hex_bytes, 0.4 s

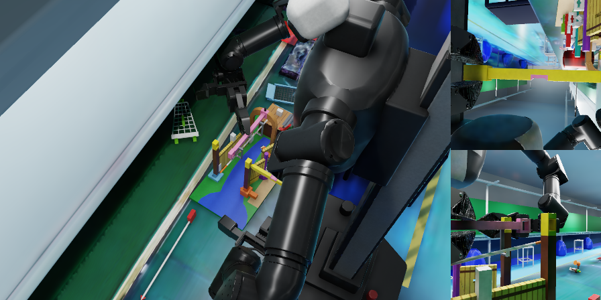R 66 1079 794, 22 -1 -98, -1 100 -1, 12. L 201 1076 580, 58 0 82, 0 -100 0, 20. Camera 1265, 0 83 56, 100 0 0

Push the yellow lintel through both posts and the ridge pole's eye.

800800800800800800FFF7FA8047EC7FA7EC7FEE7E
